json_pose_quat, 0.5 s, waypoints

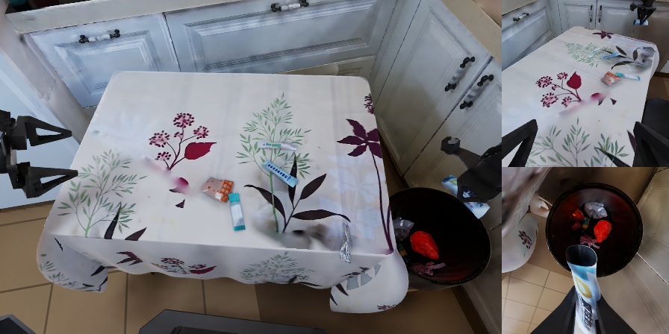R 565 -486 46, 0 0 -100, 66 -75 0, 16. L 502 333 195, 46 -79 -42, -87 -50 0, 99. Base. Camera 209 -77 677, 52 9 -85, 12 -99 -4
{"right": {"position": [0.565, -0.486, 0.046], "rotation": [0.001, 0.935, 0.354, -0.002], "gripper": 0.016}, "left": {"position": [0.502, 0.333, 0.195], "rotation": [0.268, 0.728, -0.421, 0.469], "gripper": 0.099}, "base": [0.000, 0.000, 0.000]}

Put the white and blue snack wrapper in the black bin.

{"right": {"position": [0.564, -0.492, 0.045], "rotation": [0.000, 0.939, 0.344, -0.003], "gripper": 0.049}}
